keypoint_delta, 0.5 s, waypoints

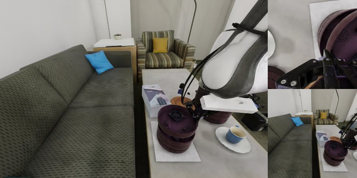R 261 379 317, -3 100 0, -99 -3 15, 4. Camera 547, -2 55 83, 100 3 0

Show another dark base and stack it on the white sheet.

R514526500486499503496498503
